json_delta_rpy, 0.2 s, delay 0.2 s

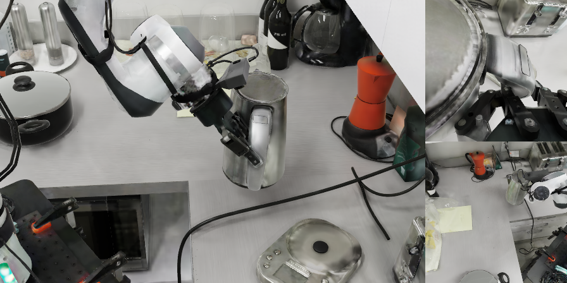R 506 -179 224, 33 -62 -71, -72 -65 24, 34. Camera -119 -788 911, 51 62 -60, 77 -64 0

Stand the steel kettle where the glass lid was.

{"arm": {"position": {"x": -5.4, "y": 22.3, "z": -0.5}, "rotation": {"roll": 0.1, "pitch": -0.1, "yaw": -1.7}, "grip": 0.00}}
